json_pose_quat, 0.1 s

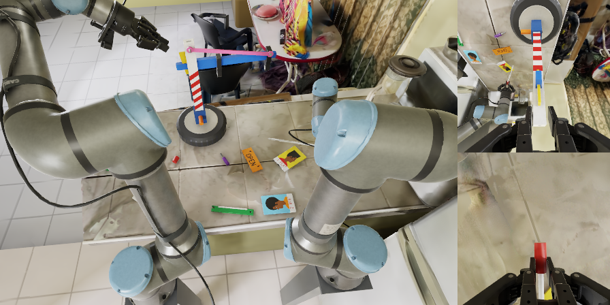R 433 -362 66, -8 -25 -97, -95 31 0, 18. L 623 202 439, 6 -73 -68, 100 9 -1, 27. Camera -155 49 945, 56 -3 -83, -9 -100 -3
{"right": {"position": [0.433, -0.362, 0.066], "rotation": [0.105, 0.582, -0.803, 0.077], "gripper": 0.018}, "left": {"position": [0.623, 0.202, 0.439], "rotation": [0.293, 0.619, 0.676, -0.273], "gripper": 0.027}}

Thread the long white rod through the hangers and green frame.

{"right": {"position": [0.476, -0.305, 0.066], "rotation": [0.098, 0.646, -0.752, 0.085], "gripper": 0.000}, "left": {"position": [0.624, 0.202, 0.438], "gripper": 0.026}}
